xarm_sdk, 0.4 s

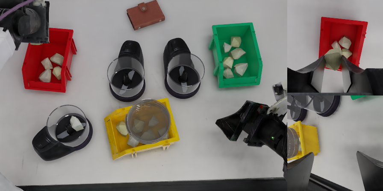R 218 -212 105, 70 44 -56, 6 -82 -56, 85. L 443 288 165, 59 12 -80, 0 -99 -15, 32. Camera -1 13 868, 36 0 -93, -1 -100 0
right.set_servo_cartesian([217.7, -212.2, 105.1, -135.0, -37.1, -27.0])
right.set_gripper_position(850)
left.set_servo_cartesian([442.9, 288.3, 165.4, -169.6, -35.7, -5.9])
left.set_gripper_position(316)

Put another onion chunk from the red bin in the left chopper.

right.set_servo_cartesian([217.8, -212.2, 105.3, -134.9, -37.1, -27.0])
left.set_servo_cartesian([304.9, 244.5, 177.5, -172.8, -32.7, -21.2])
left.set_gripper_position(271)
